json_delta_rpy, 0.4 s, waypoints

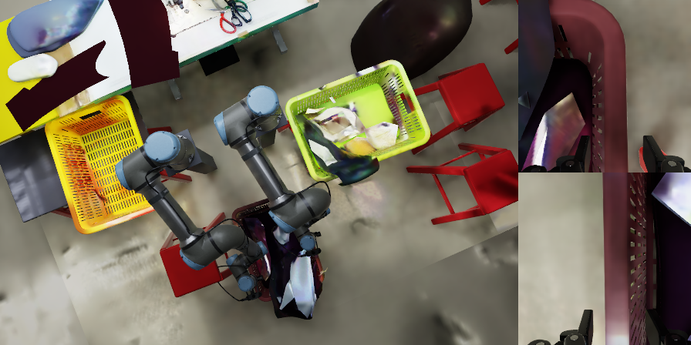R -654 -199 208, -9 -12 -99, 10 99 -12, 48. L -762 212 209, -25 3 -97, 10 99 0, 48. Camera -306 -86 2086, 6 0 -100, -41 -91 -3

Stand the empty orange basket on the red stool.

{"right": {"position": {"x": -2.5, "y": -0.7, "z": 39.5}, "rotation": {"roll": 0.0, "pitch": 0.3, "yaw": 0.0}, "grip": 0.55}, "left": {"position": {"x": -1.5, "y": 3.8, "z": 43.4}, "rotation": {"roll": 0.2, "pitch": 0.0, "yaw": 0.0}}}
